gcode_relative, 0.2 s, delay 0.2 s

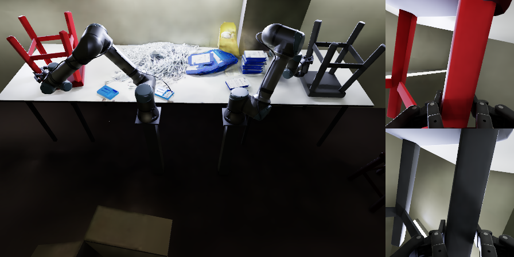R 478 -899 934, 70 -71 0, 68 67 -31, 44. L 246 1104 930, 50 87 0, -82 48 -32, 45. Camera -1137 -13 1956, 65 0 -76, 1 -100 1

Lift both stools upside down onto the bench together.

T1 G91 G1 X0.5 Y-0.9 Z-1.4 A-0.2 B-0.1 C0.0 S5.6
T2 G91 G1 X-0.1 Y0.8 Z-1.5 A0.0 B0.0 C0.0 S6.3
